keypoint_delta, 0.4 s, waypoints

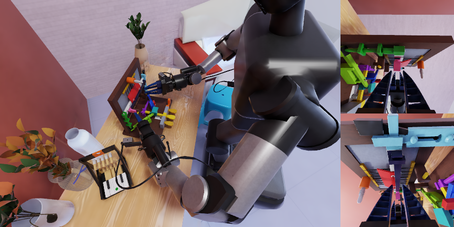R -140 595 563, -95 2 -31, 3 100 -1, 23. L -172 594 391, -51 0 86, -2 -100 -2, 27. Camera 796, -1 83 56, 100 1 0

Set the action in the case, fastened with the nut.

R532542611495585532521570522 L507501489499504500499495500
